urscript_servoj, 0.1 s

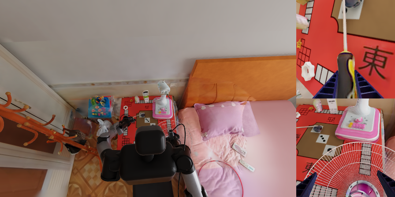R joints 47 -21 14 -143 -8 31 -88, 249 -209 228, 81 14 -57, 16 -99 -3, 103. L joints -47 35 -75 -47 31 1 106, 514 172 46, 61 -36 -71, -79 -22 -57, 29. Camera -95 -12 1511, 51 -3 -86, -9 -100 -2
servoj([0.8193, -0.3666, 0.2494, -2.5003, -0.1382, 0.5432, -1.5282]) # right
rq_move(0) # right
servoj([-0.8139, 0.6054, -1.3129, -0.8288, 0.5415, 0.0206, 1.8432]) # left
rq_move(184) # left

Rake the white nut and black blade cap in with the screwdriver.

servoj([-0.8709, 0.6240, -1.4799, -0.8213, 0.5851, -0.0611, 1.7907]) # left
rq_move(255) # left
